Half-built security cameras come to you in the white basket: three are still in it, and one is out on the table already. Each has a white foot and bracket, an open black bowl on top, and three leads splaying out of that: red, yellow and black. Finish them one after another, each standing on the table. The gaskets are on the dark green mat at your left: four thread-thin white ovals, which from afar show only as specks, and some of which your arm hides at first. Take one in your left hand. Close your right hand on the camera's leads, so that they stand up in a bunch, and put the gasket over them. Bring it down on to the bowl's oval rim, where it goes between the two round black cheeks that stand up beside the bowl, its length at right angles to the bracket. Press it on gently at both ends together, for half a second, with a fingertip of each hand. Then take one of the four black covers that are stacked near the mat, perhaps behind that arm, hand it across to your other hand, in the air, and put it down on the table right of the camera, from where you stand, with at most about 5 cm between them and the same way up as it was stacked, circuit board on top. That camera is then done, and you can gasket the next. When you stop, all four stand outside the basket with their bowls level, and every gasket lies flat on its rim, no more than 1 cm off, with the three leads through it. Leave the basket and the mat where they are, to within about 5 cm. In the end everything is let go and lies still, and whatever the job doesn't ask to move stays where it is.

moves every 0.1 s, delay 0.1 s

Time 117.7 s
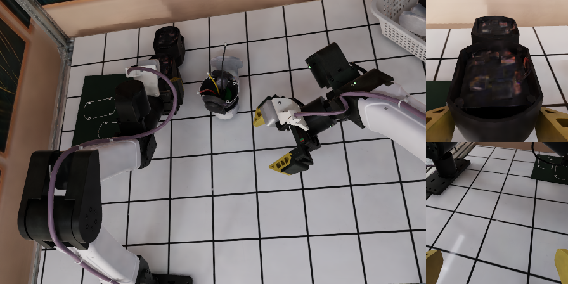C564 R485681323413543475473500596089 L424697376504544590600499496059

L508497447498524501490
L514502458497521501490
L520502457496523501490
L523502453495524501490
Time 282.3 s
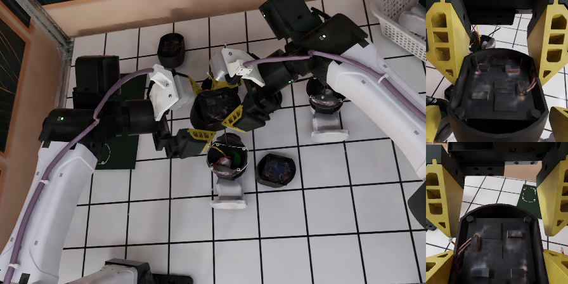C564 R469652331413543475473500596060 L464654330583550525529500404084

hold
L489498496
R499502500 L477497493
R499503500 L466496488
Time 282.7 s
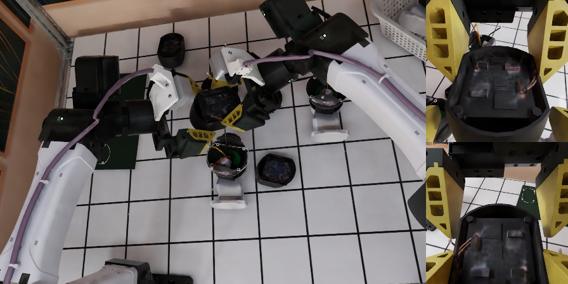C564 R468652331413543476473499596060 L463654330583550525529500404084

R499503500 L460493483
R499503500 L473490482500505498500
R508503502499501500490 L476498486500502499494
R517503503 L475507491499498501494
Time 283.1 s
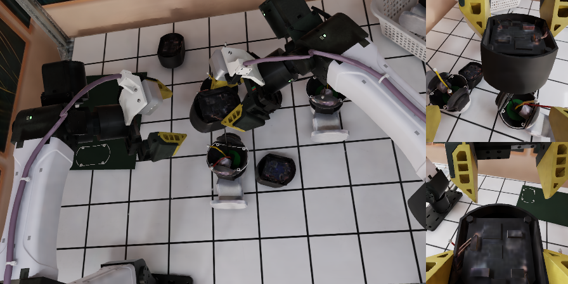C564 R468652331413543476473499596060 L450654330580552529533502406083

R523503503499502500490 L471512495499494501500
R534500502500505501490 L467518498499491502491
R543495499501507502490 L466524498497490503491
R547484497504508504490 L464524500498489504495
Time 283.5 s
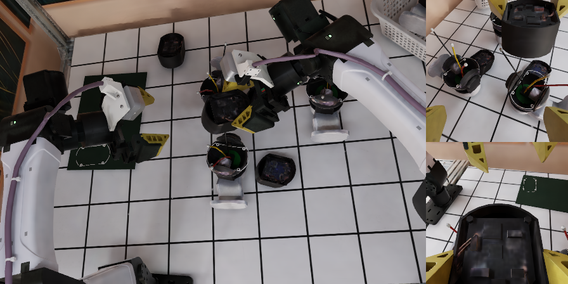C564 R474659332414546476477507597060 L440658330576554536541503409073

R535473498508506506490 L472518500499492504500
R533474499509506506490 L472519501500491505492
R535481498508506505490 L469520504500491506492
R542487497506508504490 L462524507500488506495
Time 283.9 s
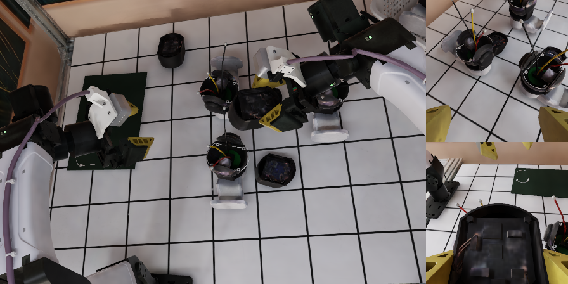C564 R486657332412546484485506599060 L430664331570557543551502414066

R536485499506506504490 L469518506501491505500
R536483499507506505490 L469521507500491505492
R536484497508506505490 L467521507500490506492
R542488494506507504490 L461525509499488506495
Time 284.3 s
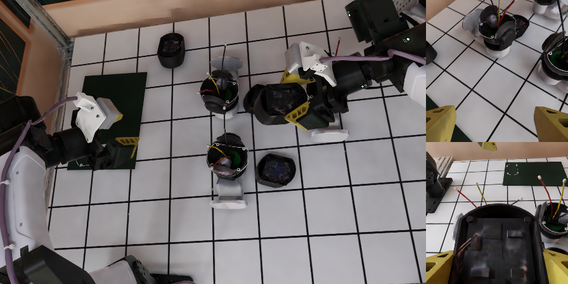C564 R498657333412546492494506600060 L420670333562561550561504421058

R535485495506506504490 L468520507499491505500
R534484495507505504490 L468521507499490505491
R535488492505506504490 L466521507499489506492
R541491491504507504490 L460524507498487506495
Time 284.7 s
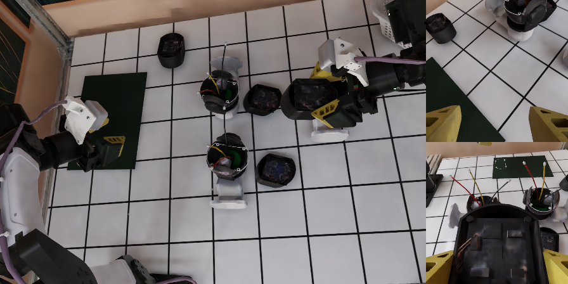C564 R510657334411546502504503600060 L409676335553564556569507428050

R534490492503506504490 L467520507498489504500
R532493493504505504490 L466521507497489504492
R532499492503506504490 L465522507497488504492
R536505492502508504490 L459525508496486504495
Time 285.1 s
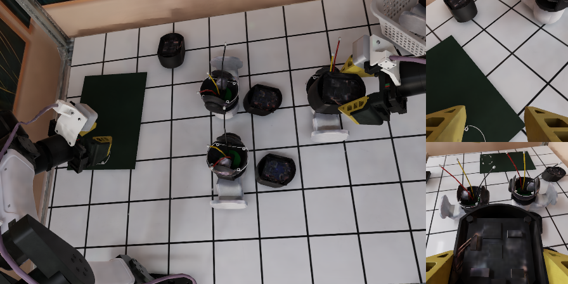C564 R522658336412546512514501599060 L399682338543568560576509435042

R530501494503507504490 L467520506497488503500
R524504498505506504490 L466520506497487503492
R521508503506506503490 L464520507497487504492
R523515506507508503490 L458524507496485504495
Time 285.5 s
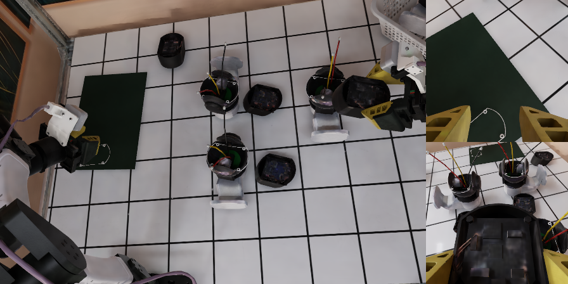C564 R532664336414547519524505597060 L389688340534571562582510444034

R521509507507508503490 L465521505496487503500
R517512510507508503490 L465518506497487503493
R514515514508509503490 L464516508497487504493
R515523517507510502490 L459518509497486504500
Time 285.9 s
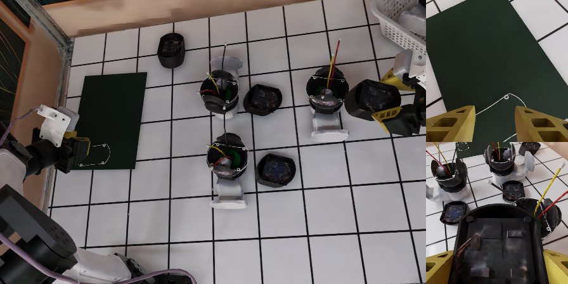C564 R538672338415546526532505595060 L379695341525574562588510453027

R512515514506508502490 L467512508498489504500
R513517518506509501490 L469505508500490504500
R515525520505510500490 L470500509501491505500
R517538521503512500490 L469502510500491504495
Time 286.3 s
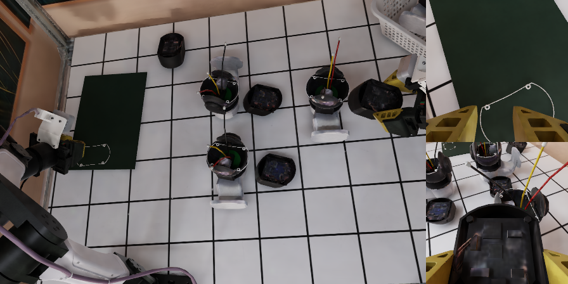C564 R540678342417544534538502592060 L372702342518577561592509461026

R515529518502510500490 L474501508500493504500
R515527519504510500490 L481498506501495503500
R516526522506511499490 L486495504501496503500
R517533521505512499490 L488494504502497502500
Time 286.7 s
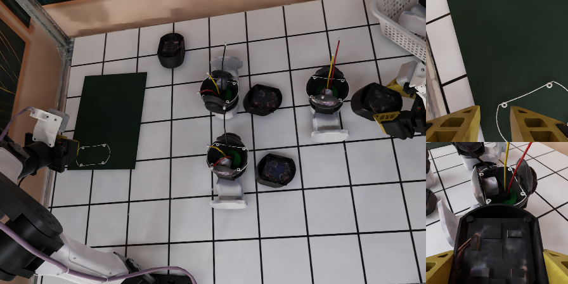C564 R543690346419544540546503589060 L368703343514578561593510465021

R513536519503511499490 L489495503501497502500
R509530518504509499490 L490495503501497502500
R506523517506507499490 L491495503
R504513512506505499490 L494497502
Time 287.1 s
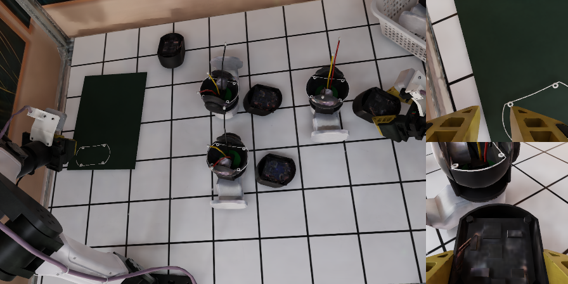C564 R545702350423545546553504585060 L366703343512578561594512467021

R503510509505504499490 L497499501
R502509507505503500490
R500512505504502500490
R499513502
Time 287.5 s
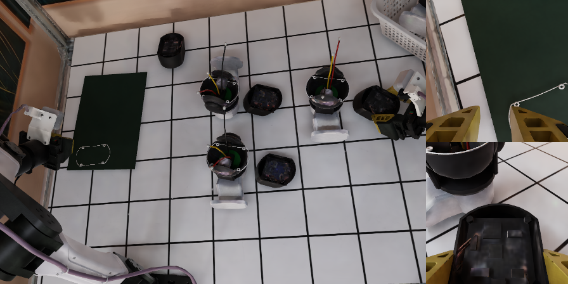C564 R546706353425544549555502583060 L365702344511578562594513468021

R499508501
R500506501503501499490
R500507501
R500510500
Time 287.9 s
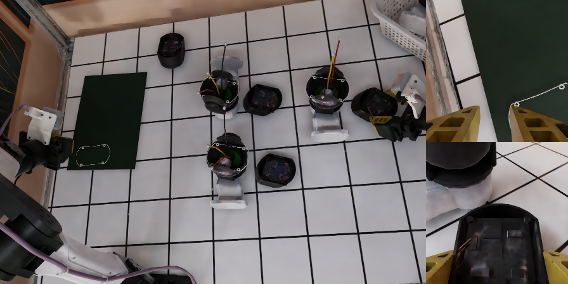C564 R546709354425543550556501583060 L365702344510578562594513468021

R500511499
R500508498
R501508497
R501508496
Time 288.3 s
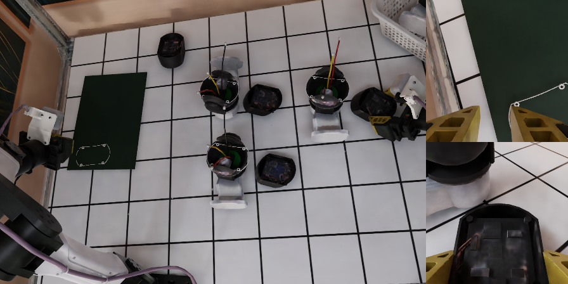C564 R546710354425542550555499583060 L365702344510578562594513468021

R501507496
R501507496
R501508495
R501507496
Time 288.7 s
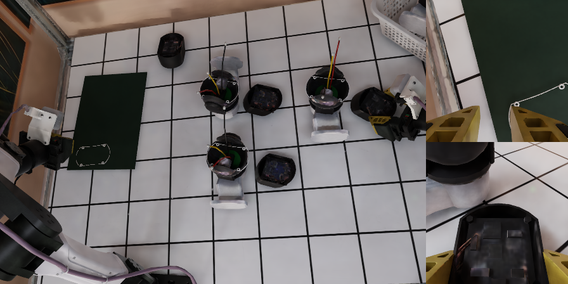C564 R546710355425542551555498583060 L365702344510578562594513468021

R501507496
R501507496497501500490
R501507496497501500490
R500507496496501500490
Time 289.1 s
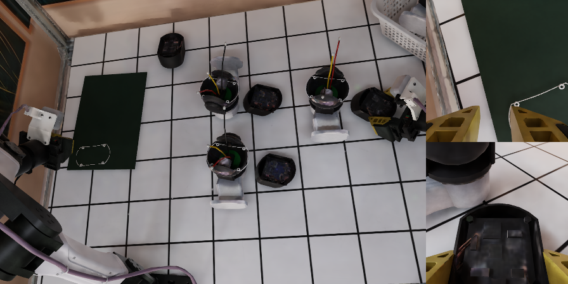C564 R546710354425541552556497583060 L365702344510578562594513468021

R500507496496501500490
R501507497496501500490
R500506497497500500490
R500505497
R500505497
R500505497
R500505497
R500505497
R500505497
R500505497
R500505497
R500505497
R500505497
R500505497498500500525 L502508498499500498500
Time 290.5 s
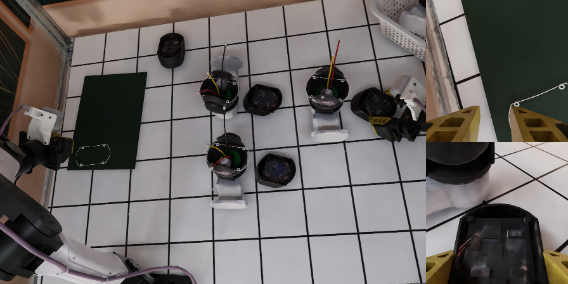C564 R546710354425541552556497583060 L365702344510578562594513468021

R500505497498500500525 L503516496497499496500
R500502498498500500519 L504522494496498495500
R499491504 L506525492495497494500
R500491505 L506524492495498494500
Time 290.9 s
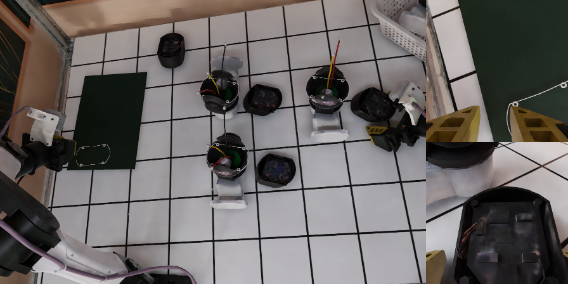C564 R546714353425543550556501583084 L365706343512579560594509468021

R500491505 L505523493495498494500
R500484505504500500500 L504520494495498495500
R500477505506500499500 L504517494496498496500
R500462505510500499500 L504514494497499496500
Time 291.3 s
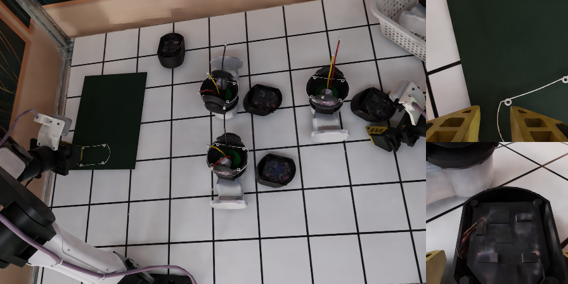C564 R546714352425543550556501583084 L366712342516581556595503469021

R500448505515500499500 L504514494497499496500
R499449506516499499500 L504512494497499497500
R504444518515500496493 L504508494498499498500
R510445527511502493493 L503505495
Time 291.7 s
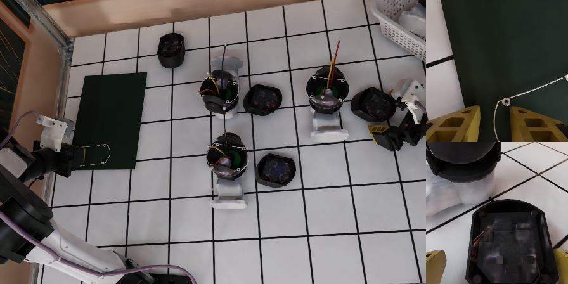C564 R546708351427544552558499582083 L367715342517582555595501469021

R510449528510501492500 L503505495
R513443534511502490490 L503505495
R515443533510502489490 L503505495
R517442534509502488494 L503505495
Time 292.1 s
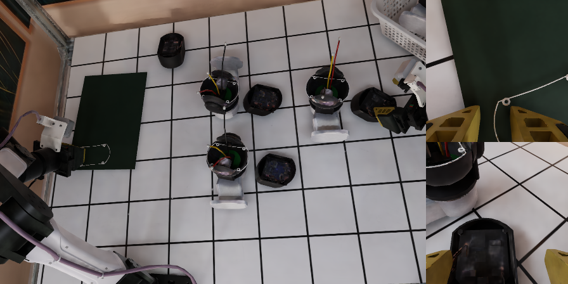C564 R549701358432550554561497579071 L367715342517582555595501469021

R520442537508502487489 L503505495
R521445538507502487489 L503505495
R522450538506503487494 L503505495
R524462539504503487490 L503505495
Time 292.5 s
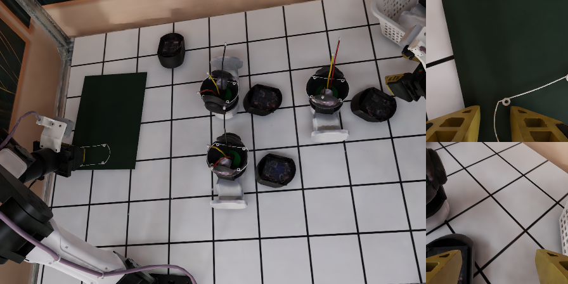C564 R554689369441557557563489577058 L367715342517581556595501469021

R526475539500503487490 L503505495
R524481536500503488495 L503505495
R526480536500503489492 L503505495
R526478535501502489492 L503505495
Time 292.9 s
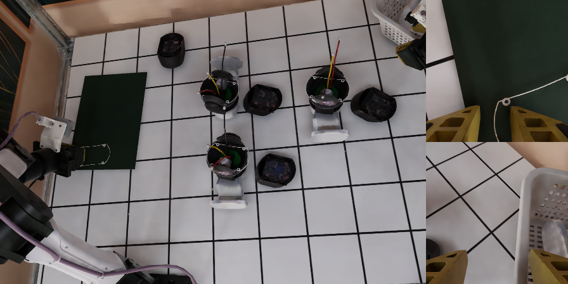C564 R560685380450566556564485575047 L367715342517581556595501469021

R524477533503502491495 L503505495
R522479528503501492494 L503505495
R519481523503501493494 L503505495
R517480524504500494500 L503505495
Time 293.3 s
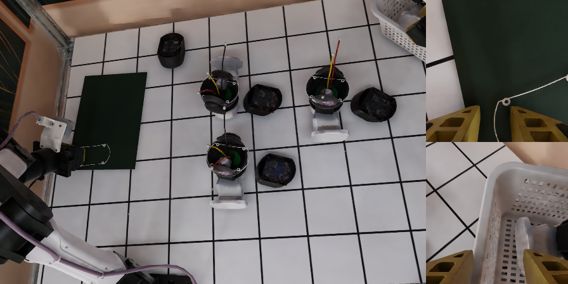C564 R566684389458573554565483574037 L367715342517581556595501469021

R514480520505500495500 L503505495
R513480518505499496500 L503505495
R511480516506499497500 L503505495
R511479517507499497500 L503505495
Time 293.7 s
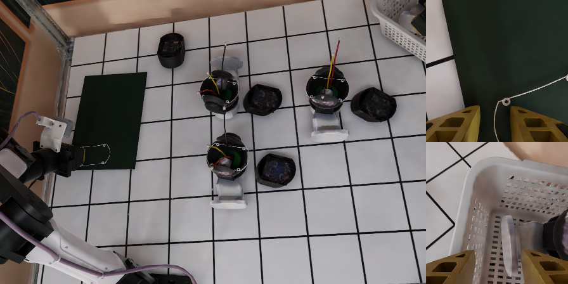C564 R568683393462577551565483574036 L367715342517581556595501469021

R511480516507499497500 L503505495
R510479518507499497495 L503505495
R510479518507499497495 L503505495
R510480516507499498500 L503505495
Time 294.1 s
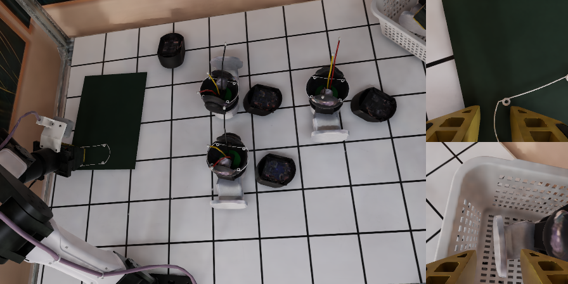C564 R570683396464579550566483574033 L367715342517581556595501469021

R508481511507499499500 L503505495
R506482509508499499500 L503505495
R506481509509499499500 L503505495
R505480510509498499500 L503505495
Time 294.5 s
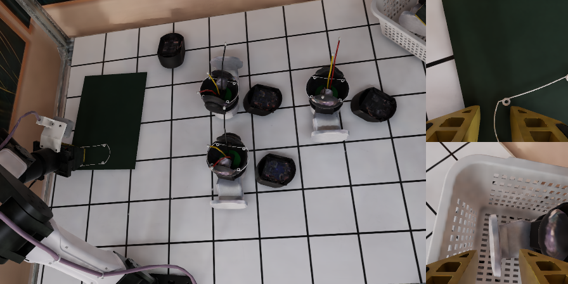C564 R571683396465580549566483573032 L367715342517581556595501469021

R505479511510498499500 L503505495
R505478511510498499500 L503505495
R504479511510498500500 L503505495
R502479511510499500500 L503505495
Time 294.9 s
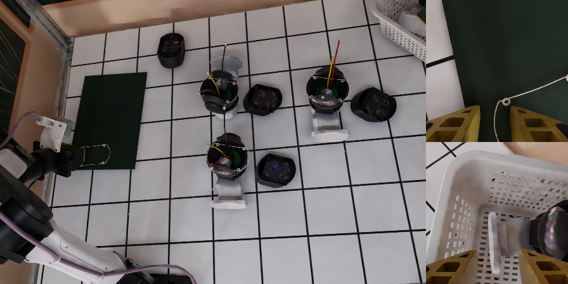C564 R572683396466580549565483574032 L367715342517581556595501469021

R500481510508499500500 L503505495
R497483507507498501500 L503505495
R496486504505498501500 L503505495
R496493501 L503505495
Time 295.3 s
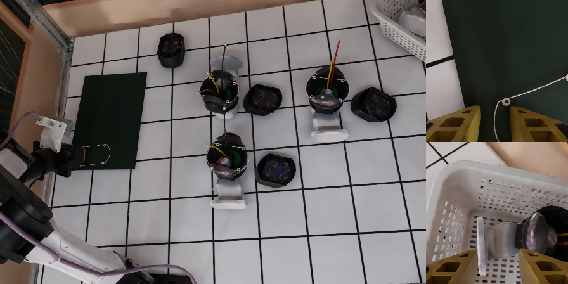C564 R573680399466577554565477573032 L367715342517581556595501469021

R497495499 L503505495
R498496498 L503505495
R499497498 L503505495
R499497498 L503505495
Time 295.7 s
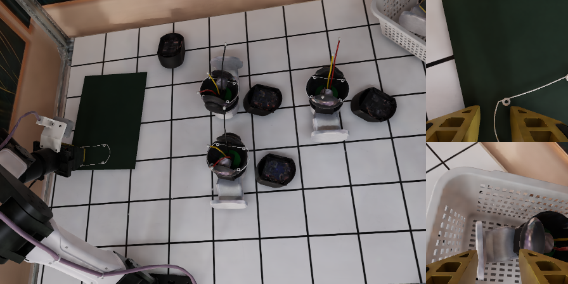C564 R573679400465576555564477573032 L367715342517581556595501469021

R499497498 L503505495
R499497498 L503505495
R499498498 L503505495
R499500498 L503505495
R500502498 L503505495
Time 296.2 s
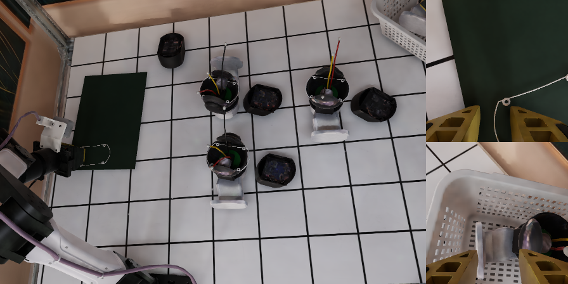C564 R573678400465575556564476573032 L367715342517581556595501469021

R500504499 L503505495
R500504499 L503505495
R500504499 L503505495
R500510498497499500500 L503505495498500499479
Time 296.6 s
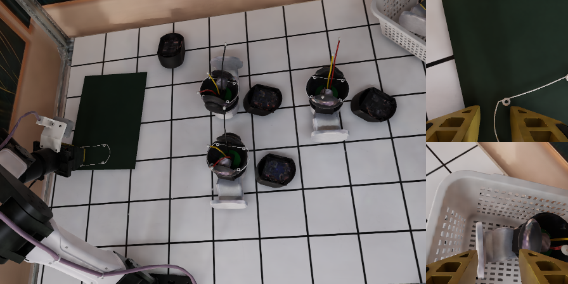C564 R572678399465575556564476573032 L367715342517581556595501469021

R499515497496498500500 L503505495498500499479
R499519496495496500500 L502504495497500500493
R499525495494496501500 L501505495
R499534496492497501500 L501505495
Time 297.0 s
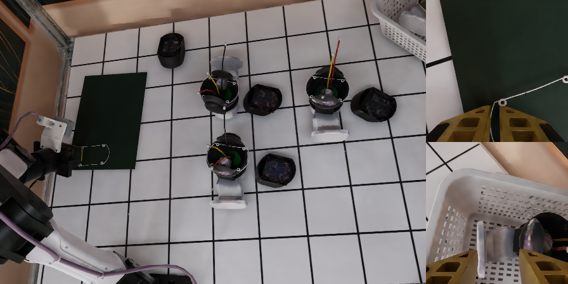C564 R572678399464576555563476574032 L367715342518581556595500469004

R500544497490498502500 L501504495
R501553497488499502500 L500498497499499501496
R501560497486499502500 L500491498501499502496
R501559496486500502500 L498482500503499504496
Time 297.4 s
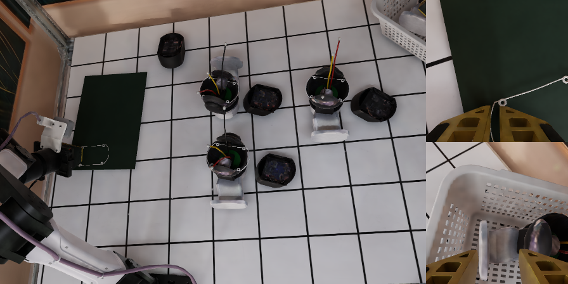C564 R572682399463577553561478576032 L367715342518581556595500469004

R501551496488500502500 L496474502504500506496
R501538497491500502500 L495471504505500506496
R501530497493500502500 L496467506507500505496
R502529497493500501500 L498466507508501504496
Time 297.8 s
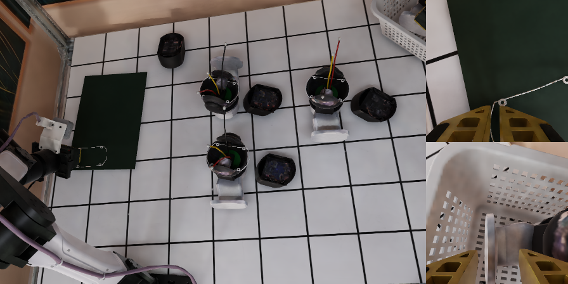C564 R572689398463579548561482577032 L366713341513582556595505471004

R502529497493500501500 L499467507508501503496
R502529497493500501500 L500469507507501503496
R502529497493500501500 L500470507507501503496
R502529497493500501500 L500470507507501502496
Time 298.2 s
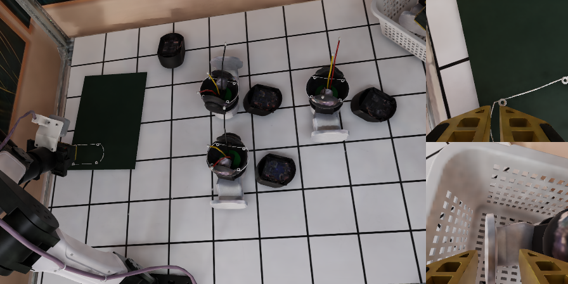C564 R572690398462579548561483577032 L365709341510581558595509471004

R502526497493500501500 L501471507507502502496
R501516497496500501500 L501472507507502502496
R502503499 L501474506506502501496
R501496499 L501476506506502501496
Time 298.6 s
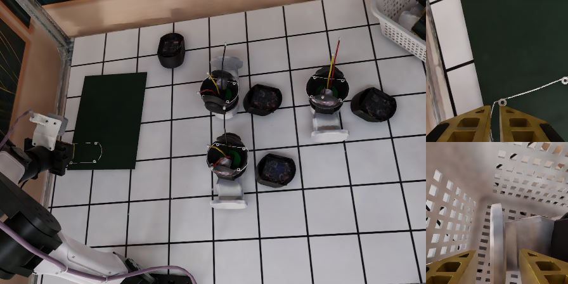C564 R572698398462582542561488578032 L365707341509580559595511471004

R500496499 L502477506506502501496
R499496499 L501477507506502501496
R499495500 L501477507506502501496
R499493501 L501479507506501501497
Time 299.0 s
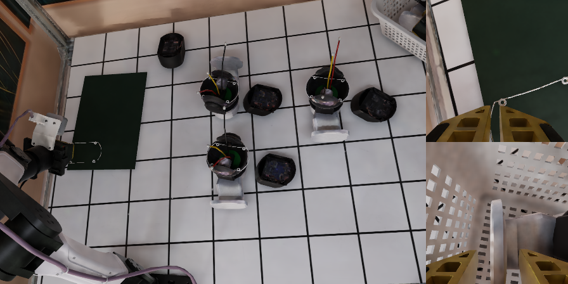C564 R572698397462582542561489578032 L365706341508580560595512471004

R499492502 L501484507505501500497
R499492501 L500489506504501499497
R500493501 L500493505503501499497
R500493501 L499495504
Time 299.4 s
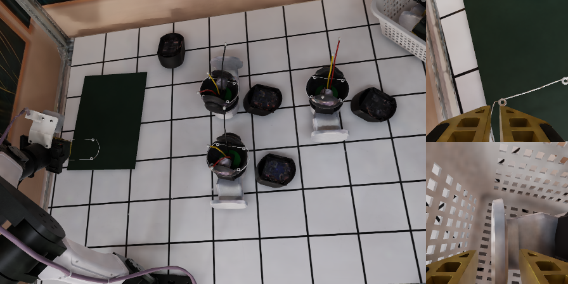C564 R572699397461582541561490578032 L365702342508578562595513471004

R500491503 L499498503
R500491503
R500493503
R500495503
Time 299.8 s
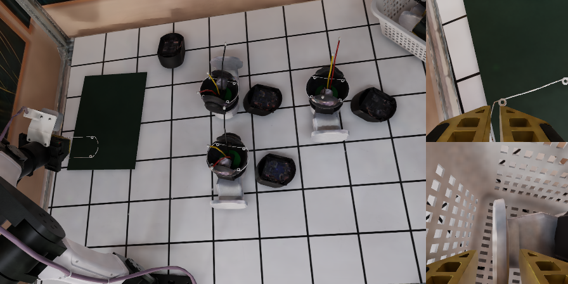C564 R572698397461582542561489578032 L365701343509577563595513470004

R500498502
hold
hold
R500500501500500500469
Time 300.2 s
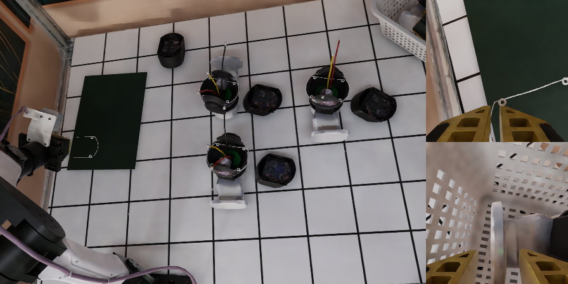C564 R572697397461582543561488578032 L365701343509577563595513471004

R500500501500500500469
R500494502501500500488
R499489502502500500490
R499480503504500499490
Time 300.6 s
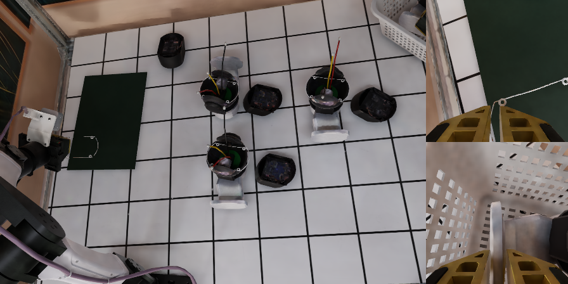C564 R572697397461582542561489578011 L365701343509577563595513471004

R500472504506500499490
R502461504509500499490
R504452503511500500490
R504440503513500500490
